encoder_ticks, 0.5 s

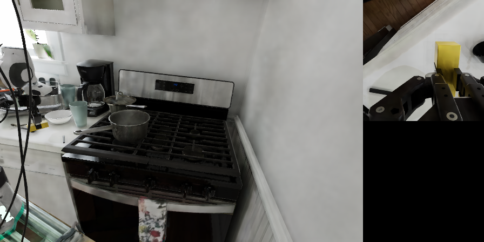R joints 8 -2 35 -157 6 160 56, 310 285 95, 5 8 -100, 31 95 10, 18. Camera -118 -605 525, 85 33 -42, 40 -91 9
2141,2022,2441,262,2112,3869,2688,18

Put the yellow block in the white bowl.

2146,2185,2337,429,1828,3984,3052,0
